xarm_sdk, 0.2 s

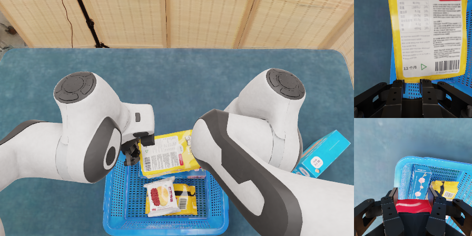R 432 -81 183, -7 22 -97, -97 -26 1, 51. L 402 123 184, -3 -17 -98, -98 -21 6, 20. Camera 230 0 860, 38 4 -93, 10 -99 0
right.set_servo_cartesian([432.1, -81.3, 183.0, 179.4, 13.6, -75.0])
right.set_gripper_position(508)
left.set_servo_cartesian([402.4, 123.0, 183.8, 176.4, -9.4, -77.5])
left.set_gripper_position(201)

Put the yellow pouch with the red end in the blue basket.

right.set_servo_cartesian([369.1, -67.3, 177.9, 179.9, 14.2, -78.8])
left.set_servo_cartesian([356.5, 125.4, 180.8, 176.9, -9.9, -81.6])
left.set_gripper_position(198)
